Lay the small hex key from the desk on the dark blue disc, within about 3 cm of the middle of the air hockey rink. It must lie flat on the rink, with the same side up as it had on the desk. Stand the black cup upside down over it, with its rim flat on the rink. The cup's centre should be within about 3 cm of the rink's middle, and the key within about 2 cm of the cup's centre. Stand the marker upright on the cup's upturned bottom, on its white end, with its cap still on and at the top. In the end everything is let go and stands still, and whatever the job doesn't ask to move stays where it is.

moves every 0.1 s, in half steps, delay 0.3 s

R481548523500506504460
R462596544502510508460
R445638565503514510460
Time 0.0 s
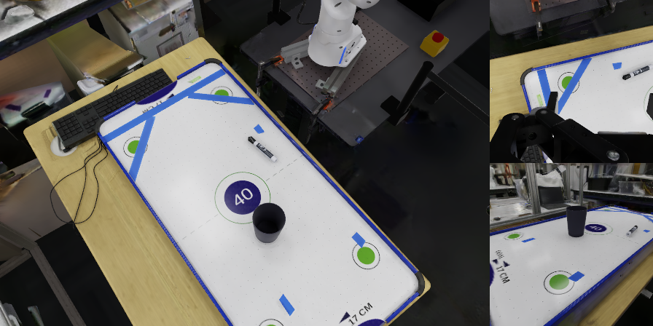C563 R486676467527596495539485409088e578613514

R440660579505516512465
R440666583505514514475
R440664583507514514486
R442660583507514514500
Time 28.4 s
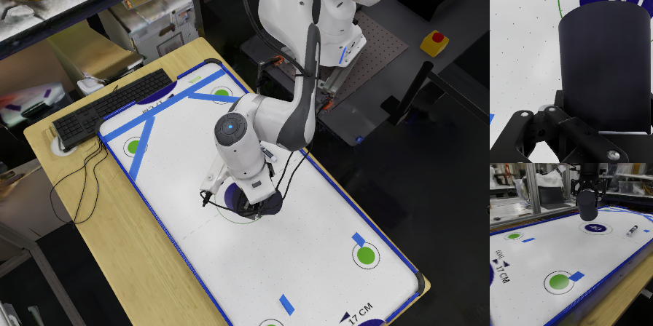C563 R511751349531594488541498591078e534641457

R474496543459518434490
R480506533461516440490
R493524512466510452490
R504536498470506461490
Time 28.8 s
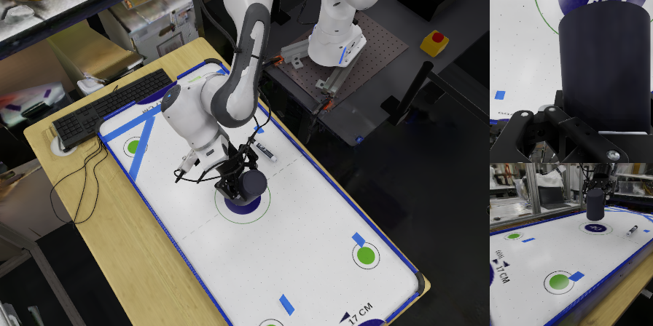C563 R504750359559574467551498586078e522643468

R509524486479502475490
R509508478485500485490
R505490478490500493490
R501480480492502496490
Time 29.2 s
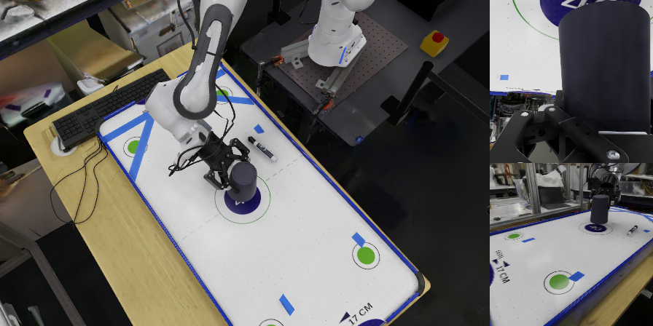C563 R503756363571555456554498584078e513650473

R499478486492502496490
R497482490494502496490
R498488496
R498494500
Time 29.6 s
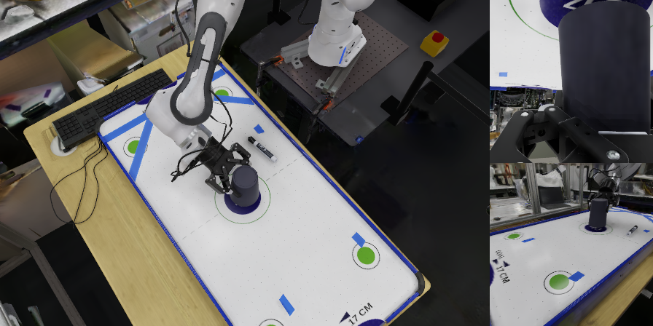C563 R504756361572553455554498584078e510653473

hold
hold
hold
hold
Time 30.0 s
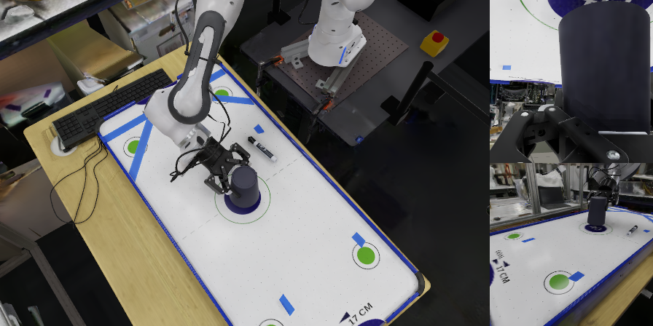C563 R503755360572551453555500584078e510654473

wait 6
R502512502
R502524502
R500532500
R498538500
R496536498
R492532496
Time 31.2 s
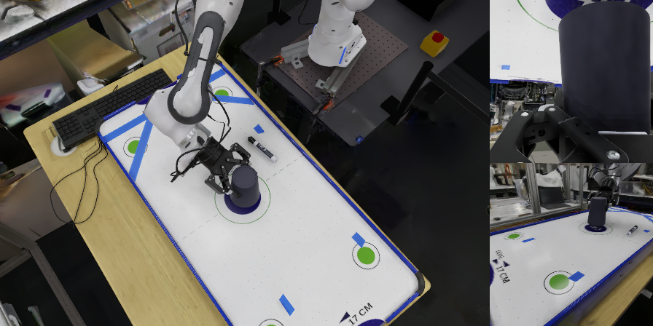C563 R504756361573550453554499584078e510654473

R488528495
R486526493500502506490
R486522493500502508490
R486518493500502508490
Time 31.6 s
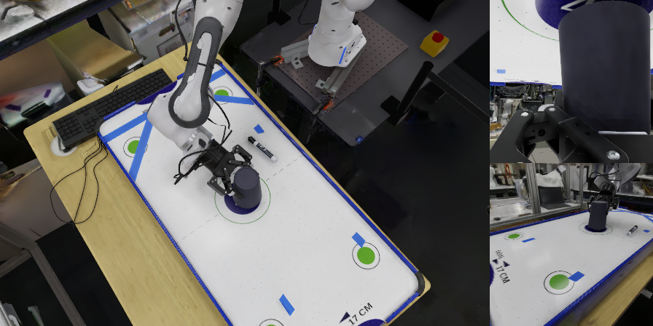C563 R505760361574548453554498584078e509656473

R486514493502502506490
R488512493502502506490
R488512493502502506490
R488512493502502506490
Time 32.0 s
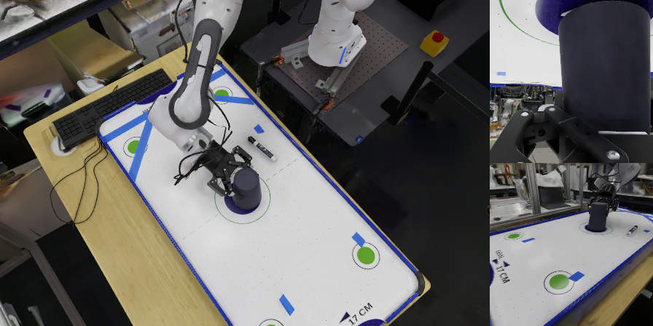C563 R505761361574549453554499584078e508657473

R490512493
R494510494
R496506494
R498504498
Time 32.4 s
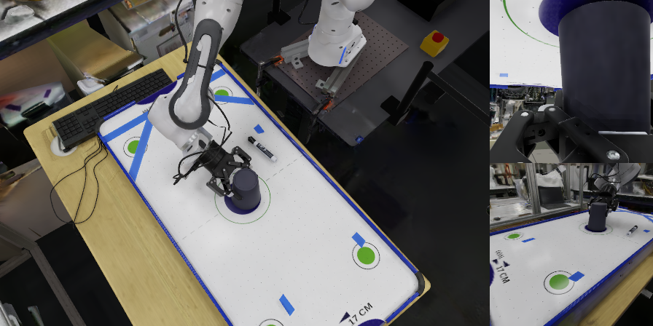C563 R504762361573550452555500584078e508657472

hold
hold
R500498502502498500514
R500496502500498500510
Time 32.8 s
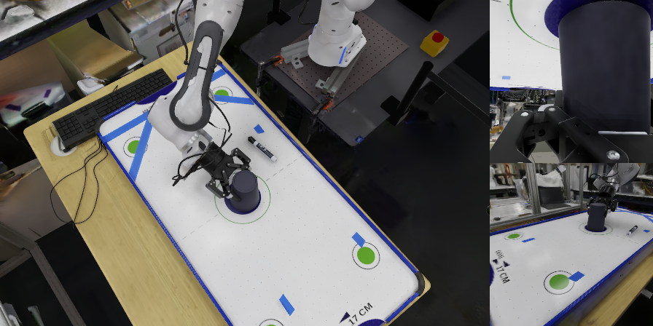C563 R504762360572551453555500584078e509657472

R502494502500498500510
R502496504502498500506
R491470512
R479444521
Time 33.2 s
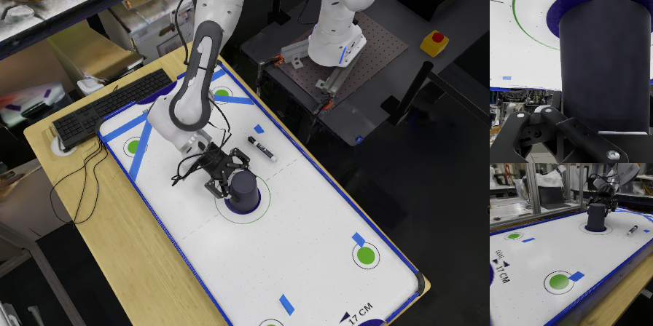C563 R503762360572551452555500584088e509657472

R469420530
R466402540
R457408562506500502460
R452422579510502507460
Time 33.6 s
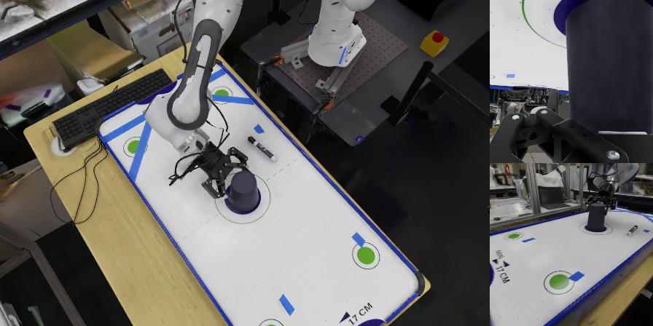C563 R500759360571551452555501583088e509656473

R440458615517506517460
R433488648525508525468
R450510665529510529478
R468518668532514532488
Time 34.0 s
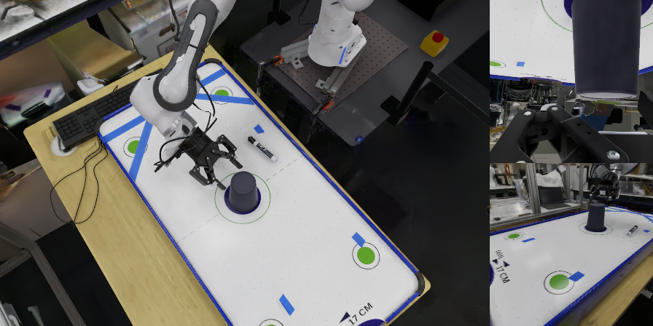C563 R490748366568555451557503582064e511650477

R514520655532514536500
R554522647534514538500
R607520641536512538500
R643520637536512540500
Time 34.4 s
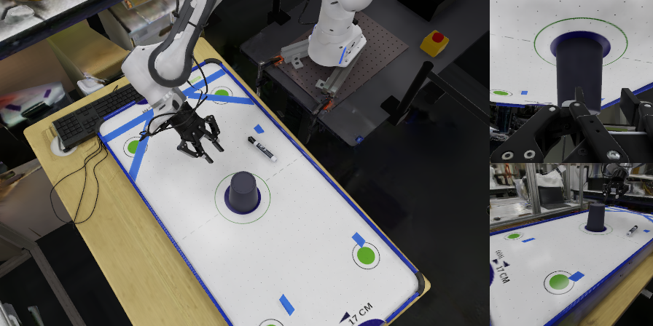C563 R479751386556569455562501578042e518639482

R654526622534512536500
R652530606530516533500
R618544578521514523500
R585556552515512515500
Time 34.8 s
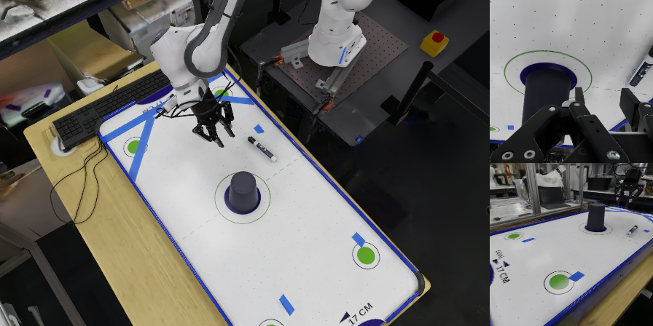C563 R492755400541584464565501576042e533627485

R548544536508510508500
R523528525504508502500
R511512517502508500500
R507506514502508498500
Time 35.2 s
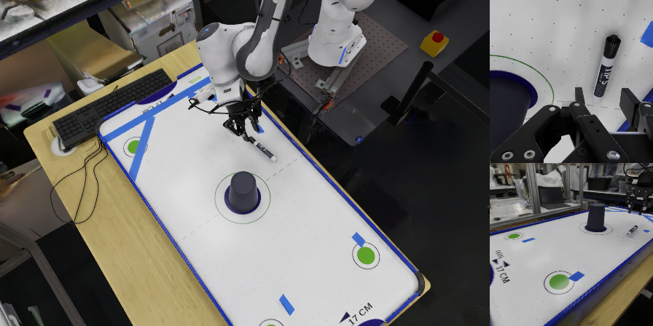C563 R507762406531590471567501574042e546620484

R509506514502506498500
R509506514500506498500
R507504512
R506502510
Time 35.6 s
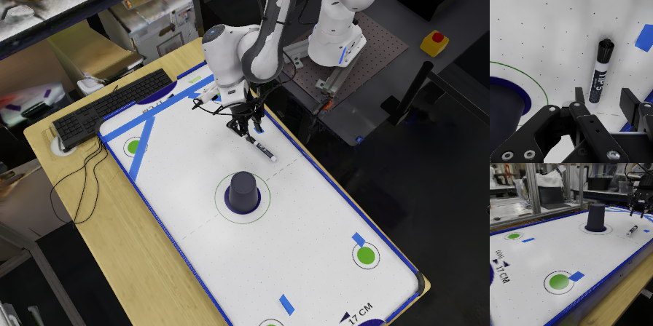C563 R507763407530591471568501573042e546620484

R504500506
R502498504
R502496502
R500496500
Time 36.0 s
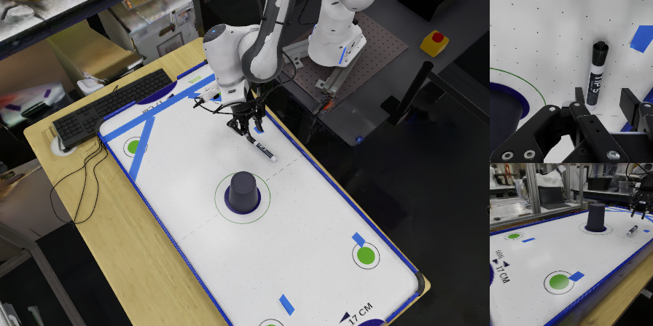C563 R508764409531590470570500571042e546620484

R500494500
R500496502
hold
hold
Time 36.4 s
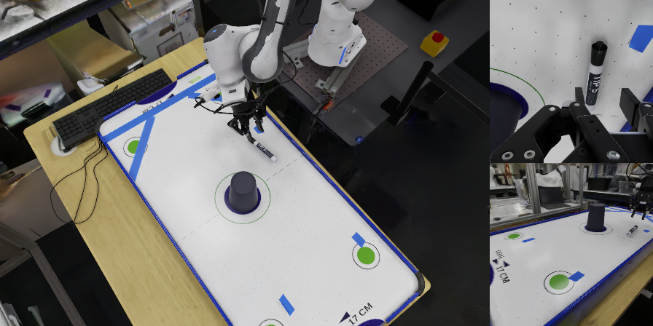C563 R508764409530590470570500571042e546620484

hold
hold
hold
hold
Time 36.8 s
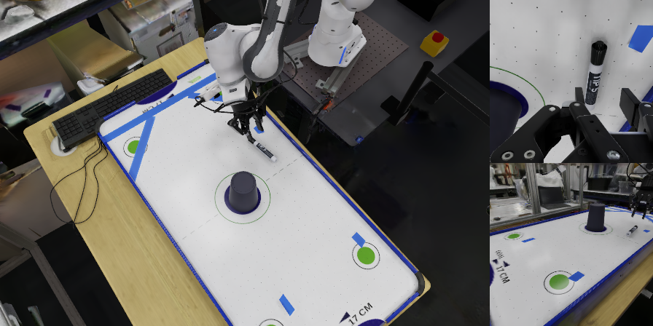C563 R508764409530591470570501572042e547620484

R508522494
R517544487
R521558481
R523570475
R521566473
R517562473
R511550475
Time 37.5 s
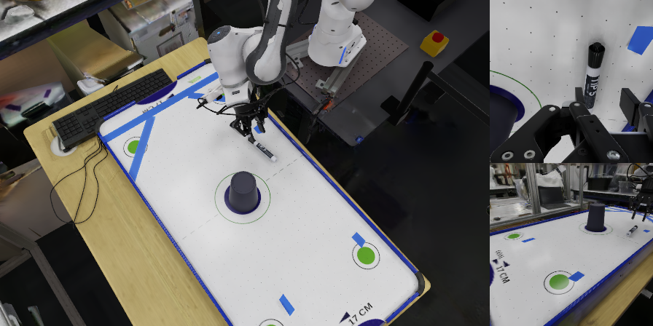C563 R511768408529591470570501572042e544621483

R507542476
R503528476
R499520476
R497514476
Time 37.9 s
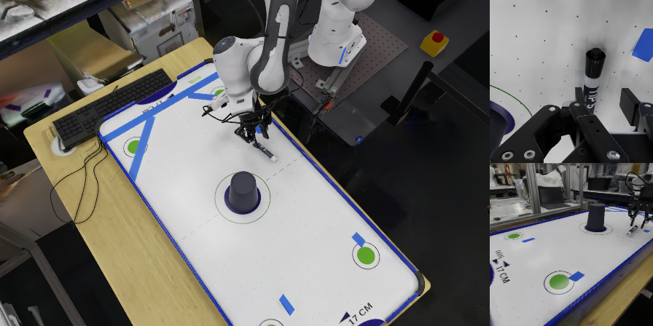C563 R513775408530591471570500572042e540624481

R497512478
R497512478
R499512480
R499512482
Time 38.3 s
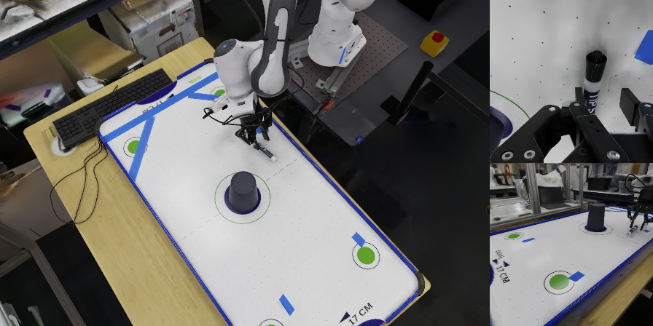C563 R514776407530591471570500572042e538625480

R497510488
R496508494
R496504500
R496500504
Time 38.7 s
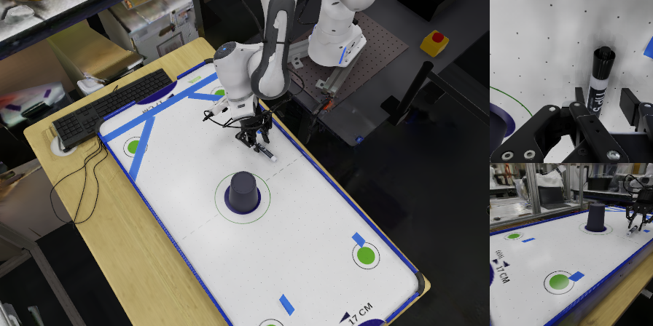C563 R514776405530591470569501572042e537626480

R498498504
R500496504
R502496502
R502496504
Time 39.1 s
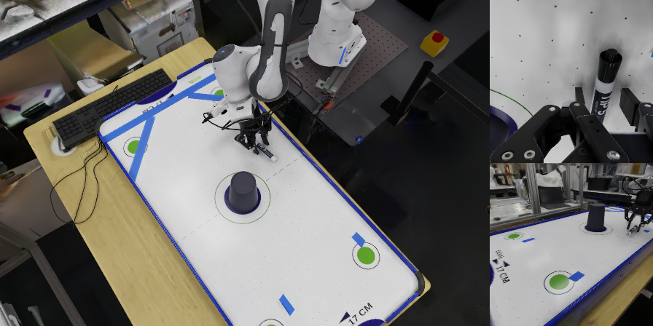C563 R513778404531590470570500571042e535627479

R500496504
R500496504
R500496504
R500496504
R500496504
R500496504502500500460
R502498504502500500460
R502498504502500500461
R504500504502500500472
R504500504502500500482
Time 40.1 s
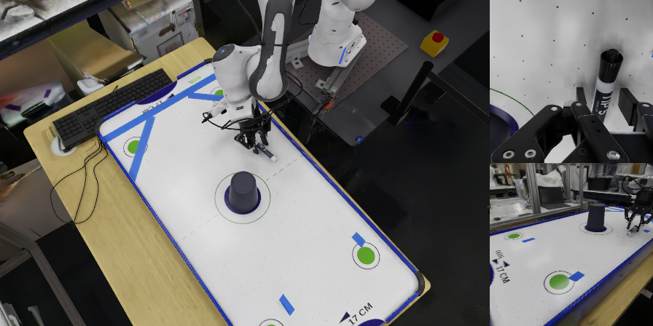C563 R513777404530590470570501572029e536627479

R504500504502500500484
R502466502504498500484
R500434500504498502484
R495400486517486517490
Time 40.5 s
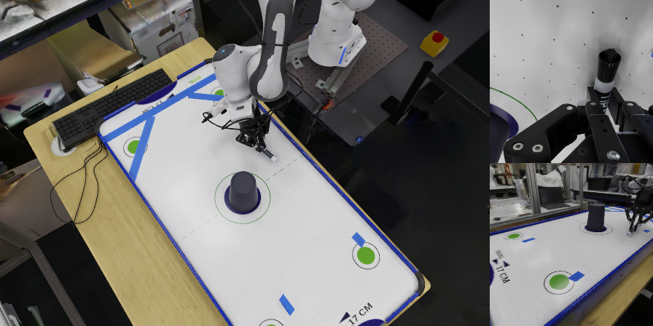C563 R513777404530591470570501572017e537626479

R491380474528476533490
R490368460536468546490
R489366448539462554490
R483372445537462560490
